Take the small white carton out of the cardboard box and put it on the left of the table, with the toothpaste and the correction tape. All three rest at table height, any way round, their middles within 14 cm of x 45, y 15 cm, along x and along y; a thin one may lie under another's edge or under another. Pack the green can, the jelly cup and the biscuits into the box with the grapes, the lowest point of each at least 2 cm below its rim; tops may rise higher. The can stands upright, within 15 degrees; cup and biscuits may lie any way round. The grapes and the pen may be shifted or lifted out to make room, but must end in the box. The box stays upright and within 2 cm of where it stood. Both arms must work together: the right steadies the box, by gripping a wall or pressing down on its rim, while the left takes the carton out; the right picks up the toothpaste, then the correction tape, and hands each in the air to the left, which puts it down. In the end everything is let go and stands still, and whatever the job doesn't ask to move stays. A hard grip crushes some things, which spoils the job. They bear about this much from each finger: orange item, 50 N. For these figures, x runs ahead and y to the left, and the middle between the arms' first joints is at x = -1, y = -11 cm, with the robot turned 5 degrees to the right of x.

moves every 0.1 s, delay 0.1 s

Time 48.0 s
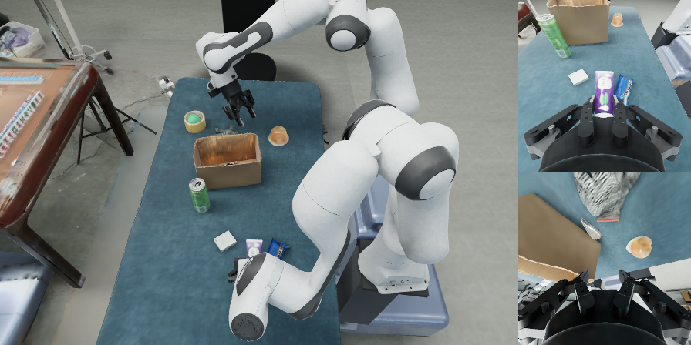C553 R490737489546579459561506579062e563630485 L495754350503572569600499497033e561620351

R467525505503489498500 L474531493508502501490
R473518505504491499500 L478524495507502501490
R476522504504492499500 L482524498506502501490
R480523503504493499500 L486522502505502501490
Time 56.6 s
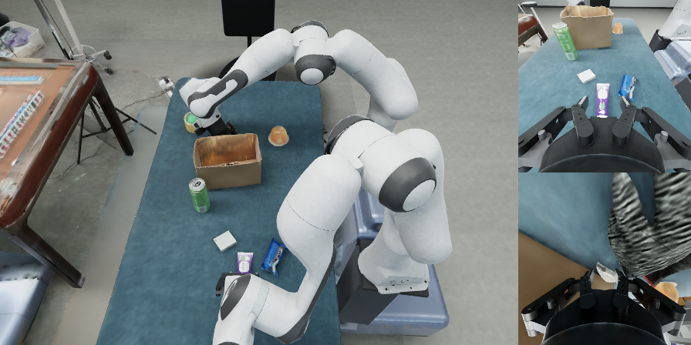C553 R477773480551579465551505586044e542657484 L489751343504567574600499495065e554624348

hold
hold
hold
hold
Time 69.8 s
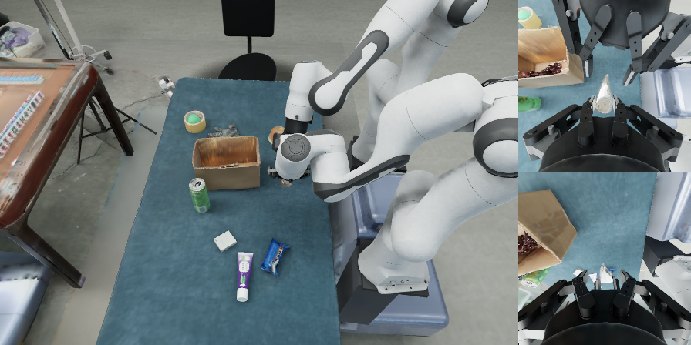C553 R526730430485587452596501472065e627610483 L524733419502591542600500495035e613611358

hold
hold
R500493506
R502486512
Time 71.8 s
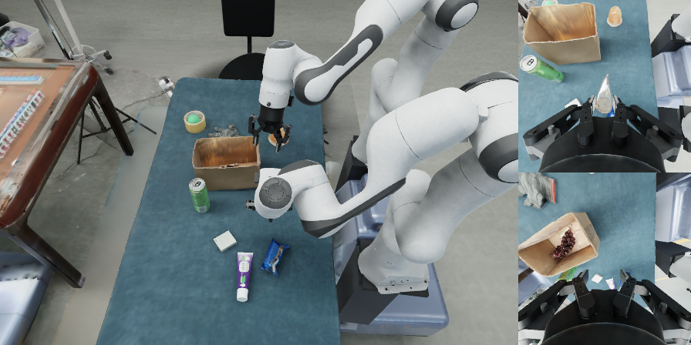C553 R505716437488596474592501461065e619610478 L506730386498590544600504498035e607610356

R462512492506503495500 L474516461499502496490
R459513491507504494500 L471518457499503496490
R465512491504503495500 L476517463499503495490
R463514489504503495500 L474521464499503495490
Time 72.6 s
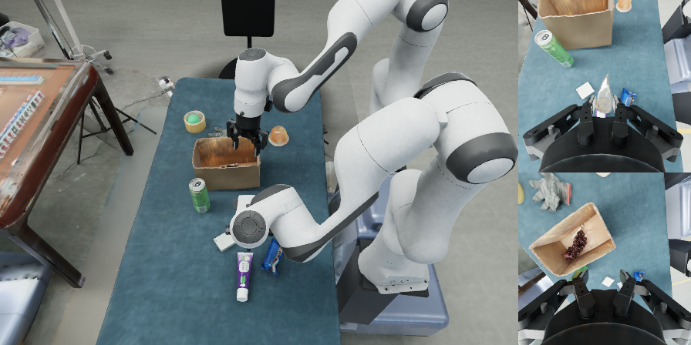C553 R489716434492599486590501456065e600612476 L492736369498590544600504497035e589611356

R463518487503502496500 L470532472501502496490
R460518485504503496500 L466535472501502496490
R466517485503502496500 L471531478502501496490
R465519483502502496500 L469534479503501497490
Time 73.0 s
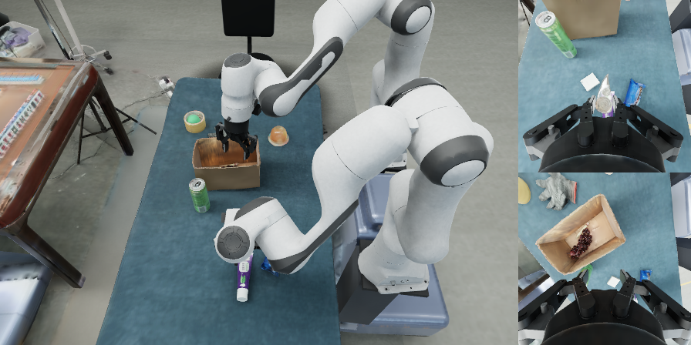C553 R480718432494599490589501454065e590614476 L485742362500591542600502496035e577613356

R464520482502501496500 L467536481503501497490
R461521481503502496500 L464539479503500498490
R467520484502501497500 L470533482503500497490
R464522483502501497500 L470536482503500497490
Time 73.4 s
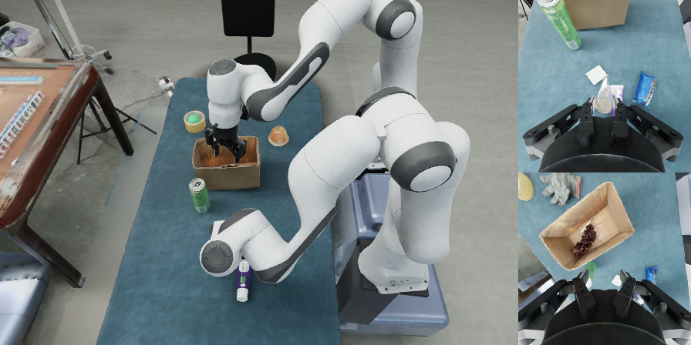C553 R473719429496600493588501453065e581618475 L477750358500590543600502496035e565618356

R462524483503502497500 L470539482503501498490
R460524482503502497500 L468541482504501498490
R458525480503502497500 L475541485504500498490
R459526481503501497500 L482538489504500498490
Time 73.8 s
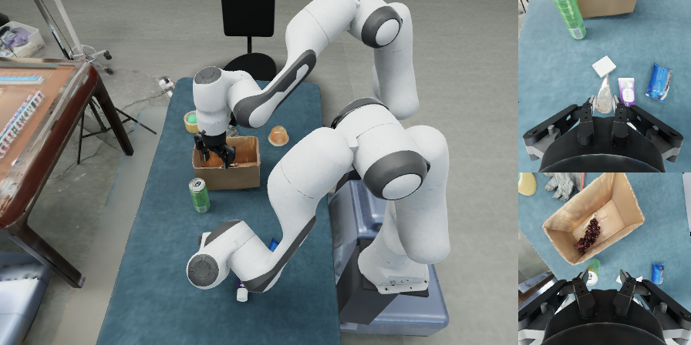C553 R465722425497600496587500451065e572624473 L469758354501590543600501496035e555624355

R462525483503501497500 L488534493503500498490
R467524485502501498500 L492528495503500499490
R474521489 L493520496503500500490
R478519490 L494519495
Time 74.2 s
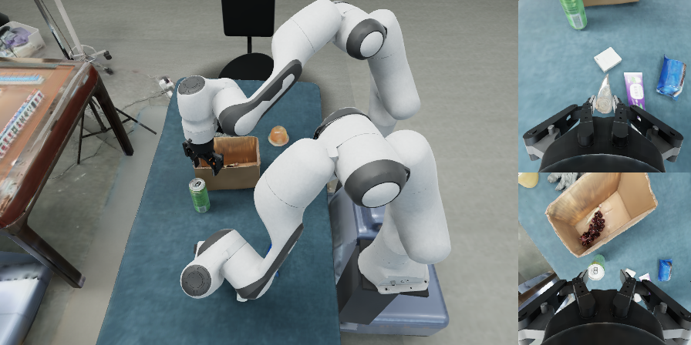C553 R456725421499600497587500451065e564630470 L467765352502590543600499495035e548629355

R481518492502501499500 L494519495
R483517492 L495520494
R483517492 L495521495
R484518492502501498500 L495522495
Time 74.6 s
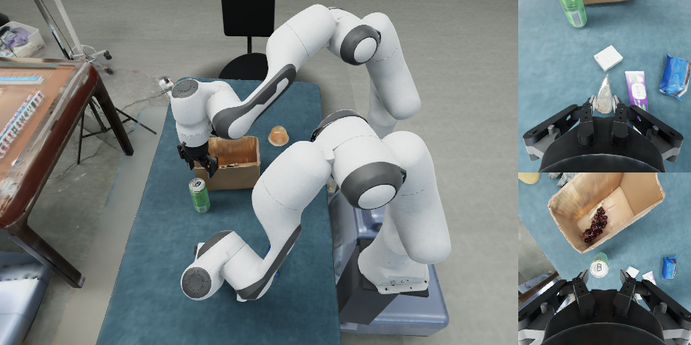C553 R453726420499600498587500450065e560634469 L467768352502590544600500495035e546630355

R483519492 L495522495
R484519493 L494520495
R486518494 L494517495
R489518495 L494514495
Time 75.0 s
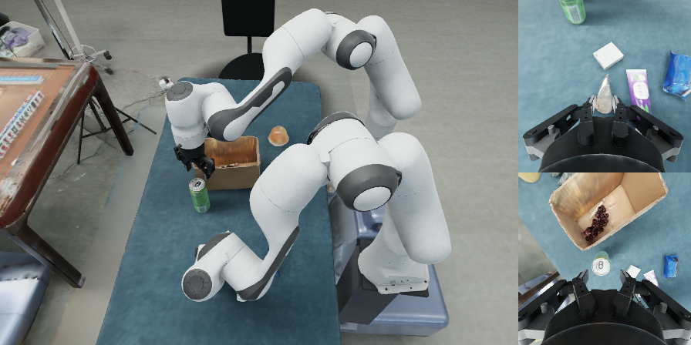C553 R450726419500600499586500450065e558637467 L467770353502590544600500495035e545631354

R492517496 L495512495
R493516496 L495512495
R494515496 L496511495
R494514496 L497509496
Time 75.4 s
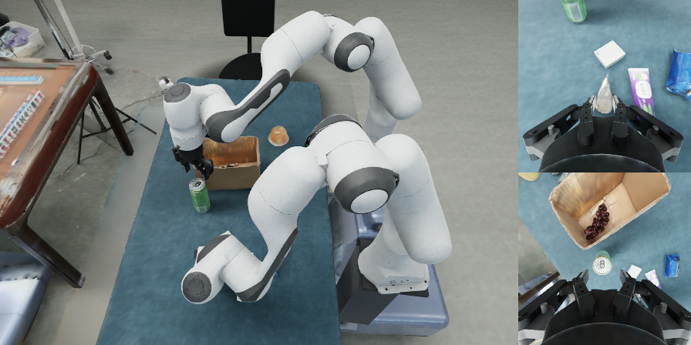C553 R449727419500600499586500450065e556638467 L466772352502589545600500496035e544632354

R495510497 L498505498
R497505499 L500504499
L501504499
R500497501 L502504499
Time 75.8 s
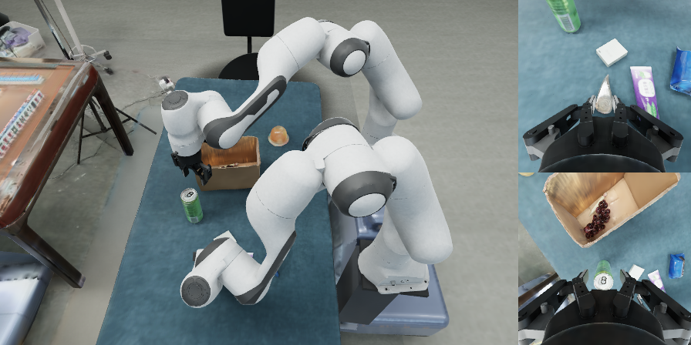C553 R448731417501600500586499450065e554641466 L465773351501589546600500496035e543633353

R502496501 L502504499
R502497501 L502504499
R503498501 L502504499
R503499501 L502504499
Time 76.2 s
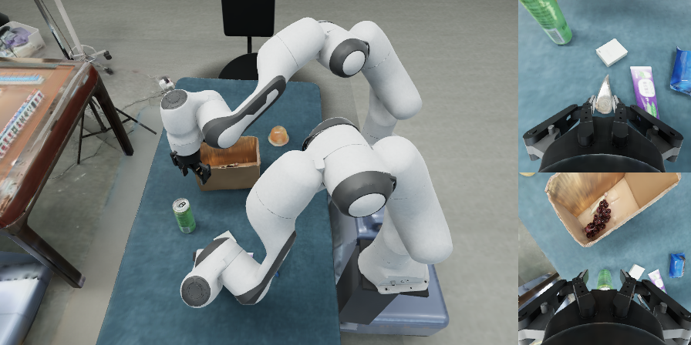C553 R447731418500600500586499449065e554641466 L465773351501589546600500496035e543633353

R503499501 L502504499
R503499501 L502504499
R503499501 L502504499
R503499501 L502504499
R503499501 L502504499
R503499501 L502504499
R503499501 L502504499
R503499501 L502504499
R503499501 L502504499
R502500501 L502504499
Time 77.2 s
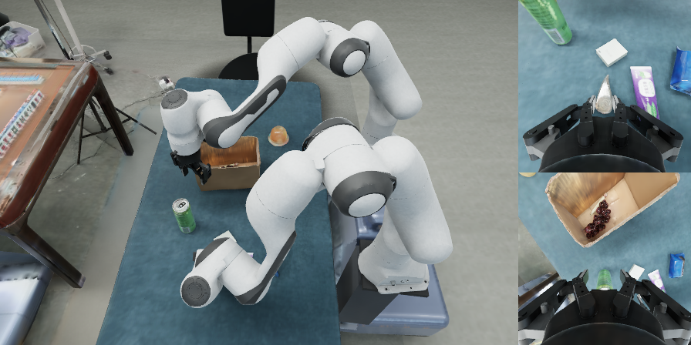C553 R448731418500600500586500449065e554641466 L465773351501589546600501496035e543633353

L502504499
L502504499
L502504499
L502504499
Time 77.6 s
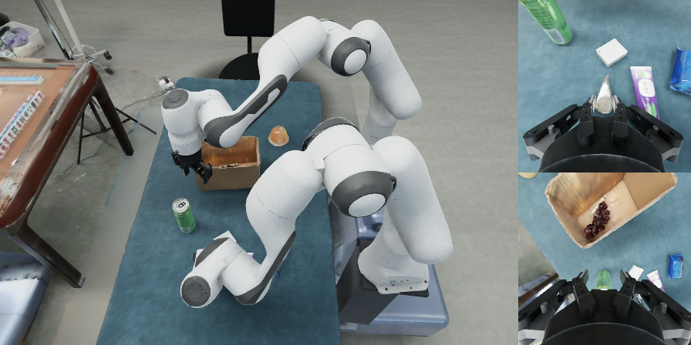C553 R448730418501600500586499450065e555640466 L465773351501589546600501496035e543633353

L502504499
R491503487499501502520 L502504499500501499525
R484506475498502504520 L502504499500501499525
R477509462497502506518 L502504499500501499525
R471512453497503507500 L502503499500500499520
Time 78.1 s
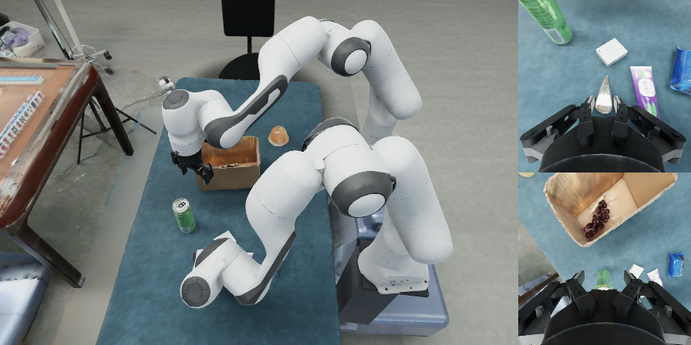C553 R448730416499600499586500449082e555641465 L465773351502589546600500496046e542634353

R471514458497502506500 L501499500500500500509
R468522461498502506500 L500483499
R466528463498502506500 L499470498
R469534472498502505500 L508458500501502500500
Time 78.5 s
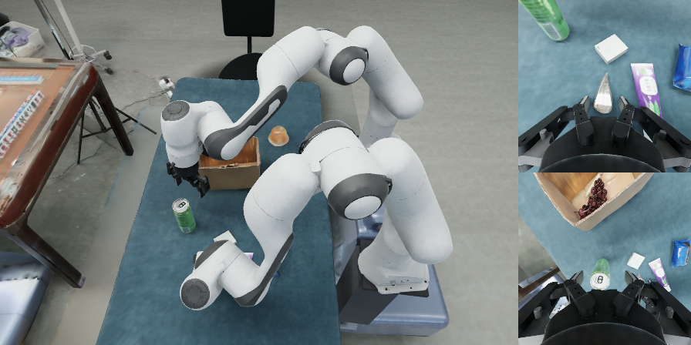C553 R444732405495600497585503448085e553646461 L465775351502589546600500495060e542635352

R474538479499502504500 L520448502502504499500
R479532486499502503500 L524454502502505498500
R483529491 L537458505503507497500
R485526493 L548464508503509496500
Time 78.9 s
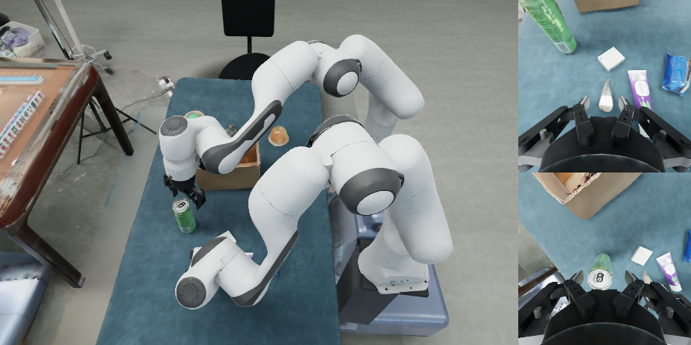C553 R441741400493600496585504447085e549652458 L464765351502587549600502492060e546630352

R487524493 L555468510504511496500
R488519493 L561472512504511497500
R489514493 L564474514505512497500
R489510493 L564477514504511497500
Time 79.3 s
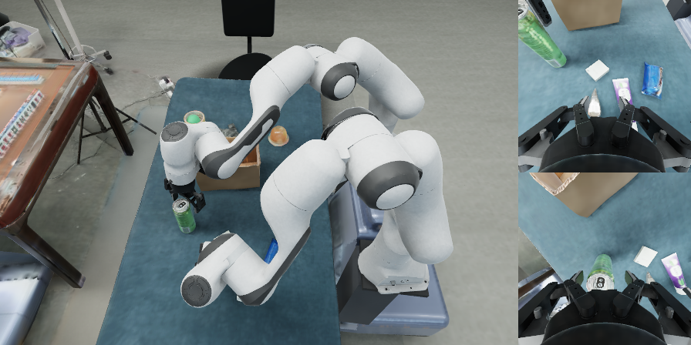C553 R440746400493600495584504446085e548655457 L474758354509584553599500484060e552625352

R489507493 L565482516504511497500
R489507493 L565487517503511498500
R489507493 L564491518503511498500
R489506494 L563494519503510498500
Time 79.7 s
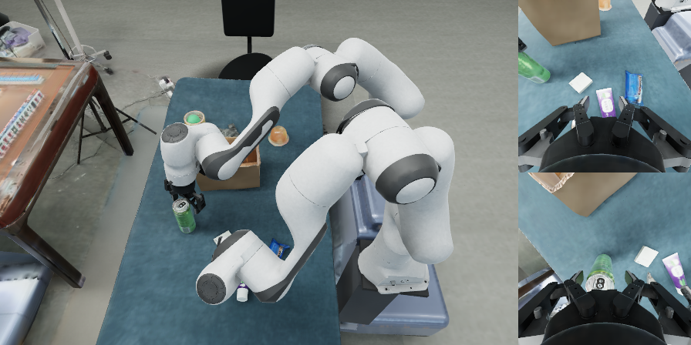C553 R440747400492600496584504446085e548656457 L488755359515581557597500474060e559621352

R490504495 L559496519502509498500
R492501497 L554496517502508498500
R495498499 L548496515501507498500
R498496500 L537495511500506499500
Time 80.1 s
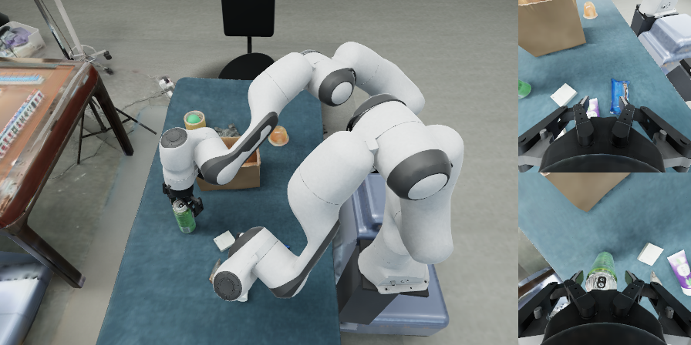C553 R437749398491599496584505446085e547659456 L500756364520578559594500467060e563619353

R500496501 L533494509500505499500
R502497501 L530494508499504499500
R503499501 L529495508499504499500
R504500501 L528495507499504499500
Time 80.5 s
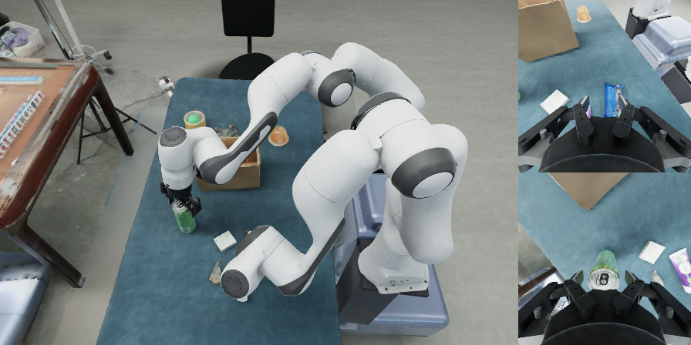C553 R436748398490599495584506446085e546659455 L505757366523577560593500464060e565618353

R504500501 L527495507499504500500
R504500501 L526495507499504500500
R504500501 L525495507499504500500
R504500502 L524494506499503500500
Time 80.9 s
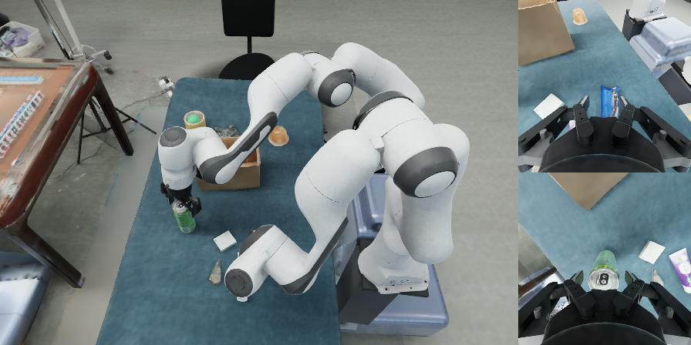C553 R436748398490599495584506446085e546659455 L509757367524576560593500462060e566617353

R504500502 L521494505
R503500502 L518494504
R503499502 L516493503
R502499501 L515493503
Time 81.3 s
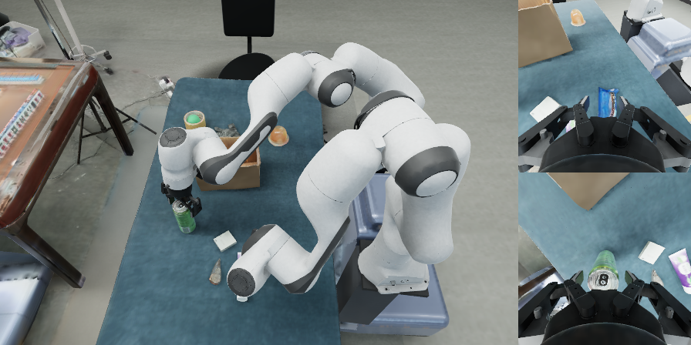C553 R437749398490599495584506446085e546659455 L511758368525575561592501461060e567617353

R502498501 L515494503
R502498501 L515494503
R502498501 L514494503
R501498501 L510495501
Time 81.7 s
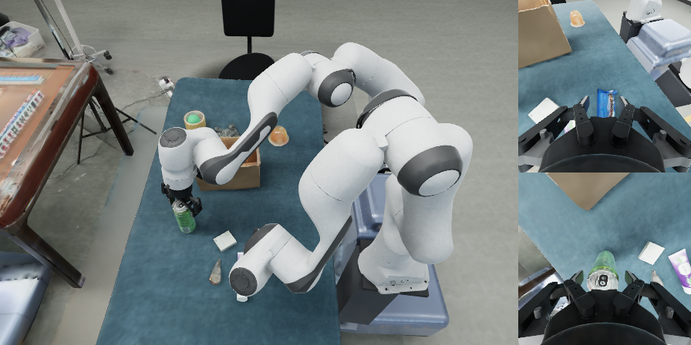C553 R437749398491599496584505446085e546659455 L512757368525575561592500461060e568616353

R501498501 L505497500
R501498501
hold
L498502499
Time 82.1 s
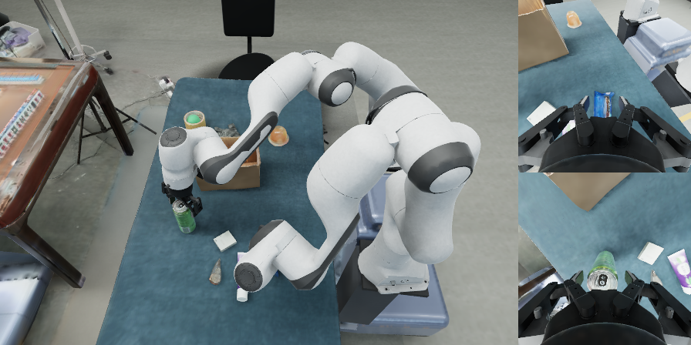C553 R437748398491599496584505446085e547659455 L515755369525576559591501460060e572615354

L498502499
L498502499
L498502499
L498502499
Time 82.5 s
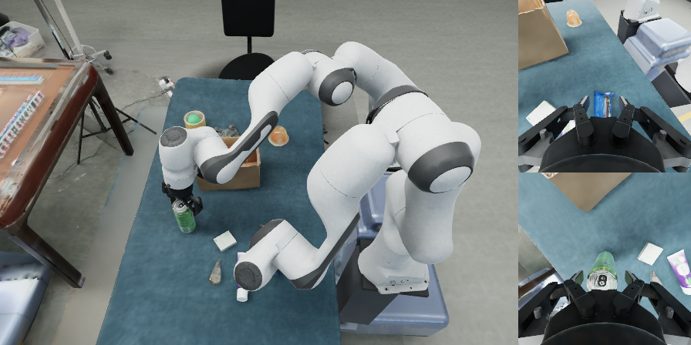C553 R438748399491599496584506446085e547658456 L515756369525577559592500460060e572615354

L498502499
L498502499
L498502499
L498502499
L498502499
L498502499
L498502500
L499501500
hold
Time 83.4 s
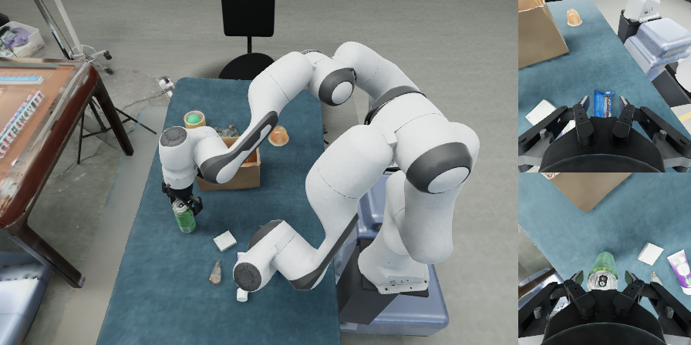C553 R437748399491599496584506446085e547658456 L514756368525577559592500460060e571615354

hold
hold
hold
hold
R498500497498499498460 L501499501500500500522
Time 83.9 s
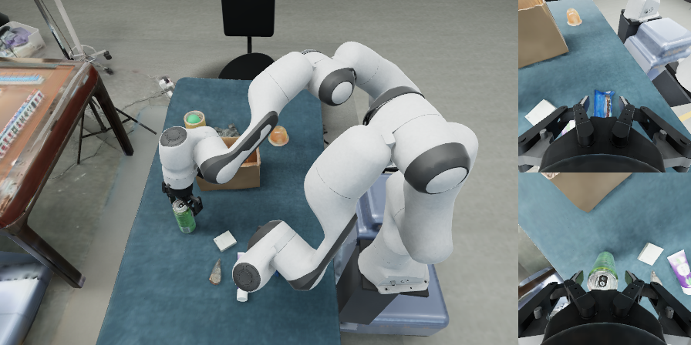C553 R437748399491599496584506446085e547658456 L514756368526577559592500460060e570615354

R497500496497499495460 L501499501500500500522
R497500495497499495460 L501499501500500500522
R495500494496499495460 L501499500500500500511
R494500493496498497460 L502511501500499500500
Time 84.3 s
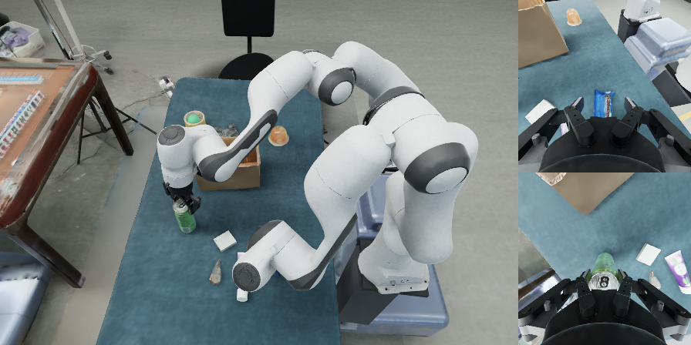C553 R438747400493600496583503445055e547659456 L514756368526577559592500460082e570615354

R493497493496498498460 L503523502500497500500
R495482494497498499460 L503534502
R498467495497498499490 L502542502
R498467495497498499490 L501535504
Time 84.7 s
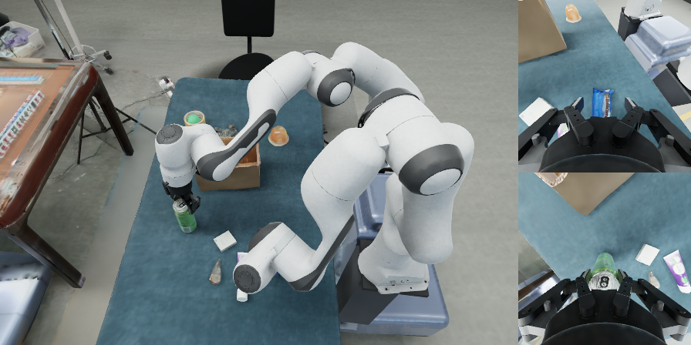C553 R438747400495600496583502445055e546659456 L515761368526577558592498461082e567617354

R503458499497499499490 L499531505
R508453503 L495527505
R513449507498500499490 L492526505501498503500
R518447510498502499490 L492520505501498503500
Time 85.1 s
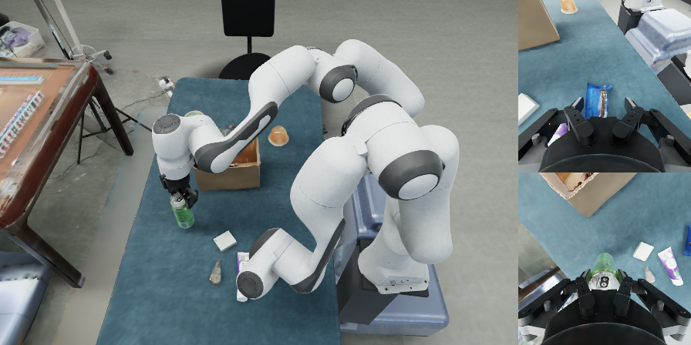C553 R438737400494600495583502444055e548655457 L517769368527577558592497461082e560620354

R523447513498503498490 L493515505502498502500
R527449515499504498490 L493509505502498502500
R523461512499504498490 L492506505501498503500
R524463513499504498490 L493504505501498503500
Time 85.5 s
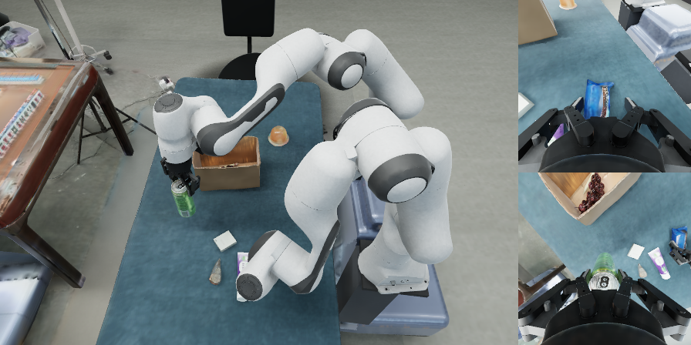C553 R441723403494600494581501442055e553646460 L517773368527577558592497461082e557622354

R524462514499505499490 L493503505501498503500
R526459517499506499490 L495503504501498502500
R522465514499505499490 L497503502
R525465518499505499490 L499502500
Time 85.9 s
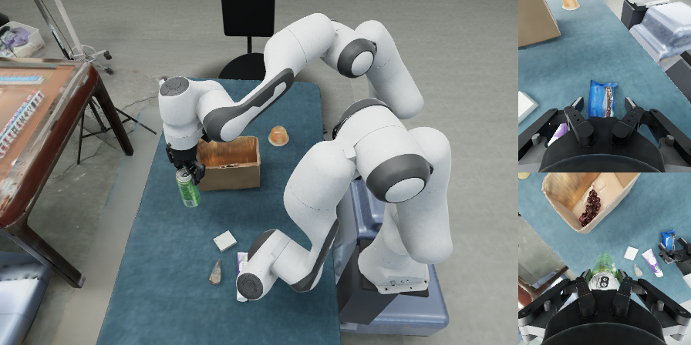C553 R446714407494600494579501438055e558638463 L515773369525577559593499462082e556622354

R528466521499506499490 L500501499
R531466526499507499490
R526472521499505499490
R529475525499505499490
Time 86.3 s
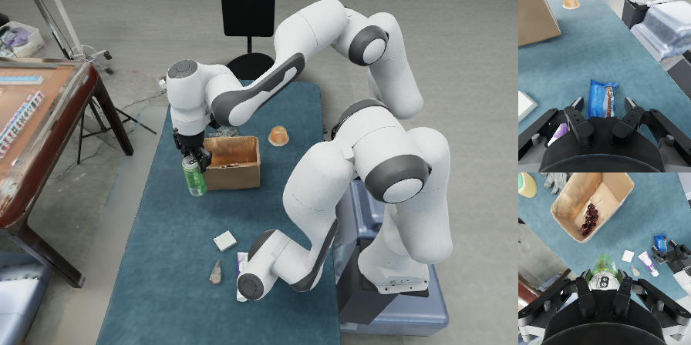C553 R452706413494600495575501434055e565630466 L515774369524577559593499462082e556623354

R532479527499506499490
R535480531498507500490
R529483525498506500490
R529486527498506501490
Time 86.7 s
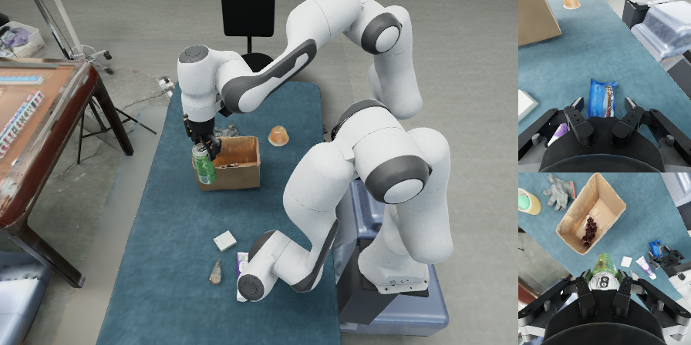C553 R460701421495600496572500431055e573623469 L515774369524577559593500463082e556623353

R529489528498506502490
R531491531497507502490
R525492524497505502490
R527491526497506503490
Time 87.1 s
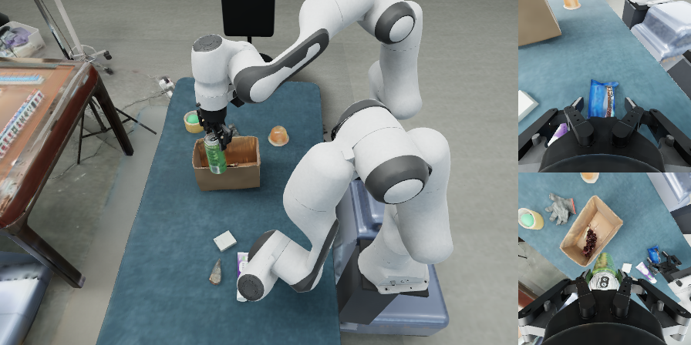C553 R468700430496600496568500427055e582618473 L515774369524577559593500463082e556623353

R528490527497506503490
R530490530497506503490
R524490523498505503490
R525490525498505503490
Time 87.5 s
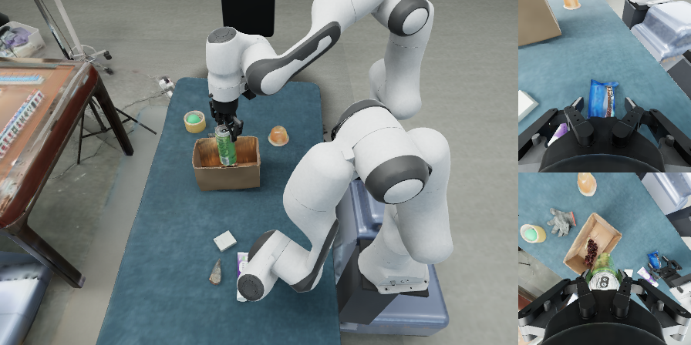C553 R476701439496600497564500423055e591614476 L515774369524577559593500463082e556623353

R526491525497505503490
R529493529497506503490
R522492522497505503490
R518504518497504504490
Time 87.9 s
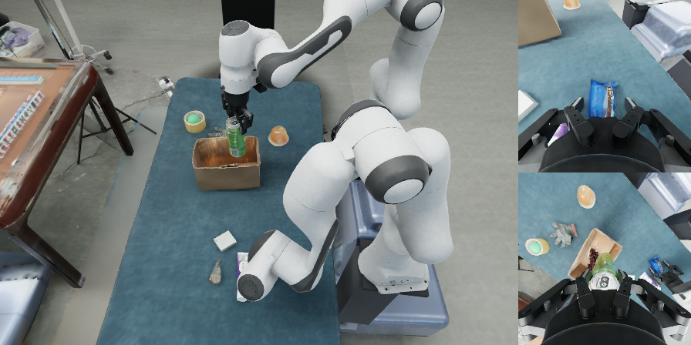C553 R484701448496600498560500420055e600612478 L515774369524577559593500463082e556623353

R513516512497503504490
R510521508497502504490
R506529504497501503490
R501532501497501503490
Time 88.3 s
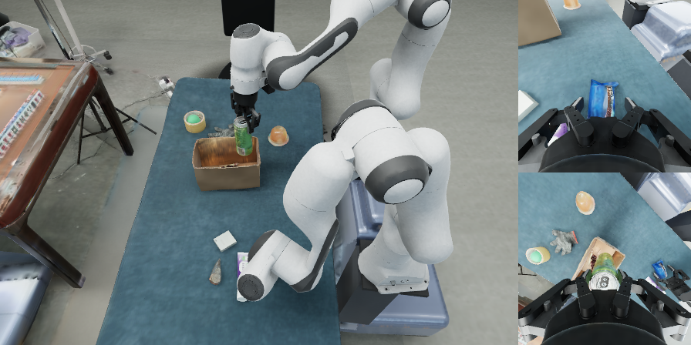C553 R490708453495600498557501418055e605611479 L515774369524577559593500463082e556623353

R497527498497500503490
R494530496497500503490
R490534495497500502490
R488532494497500502490
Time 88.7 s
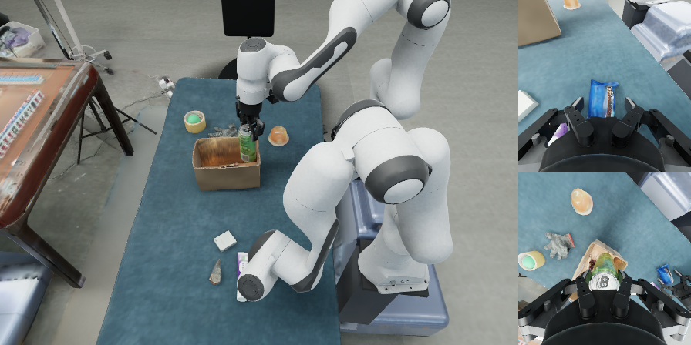C553 R492719455494600497556501417055e604611479 L515774369524577559593500463082e556623353

R487537494497499501490
R486538494497499502490
R486535494498499502490
R486531494
